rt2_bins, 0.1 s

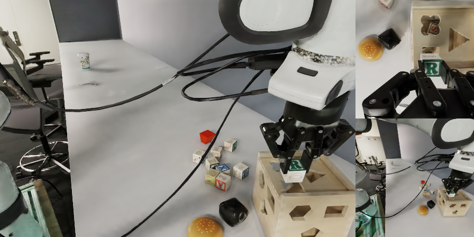R 470 -412 189, 13 11 -99, 79 -61 4, 30. Camera 110 -574 458, 52 73 -45, 81 -59 -4

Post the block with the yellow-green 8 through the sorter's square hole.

0 128 128 127 128 128 128 255
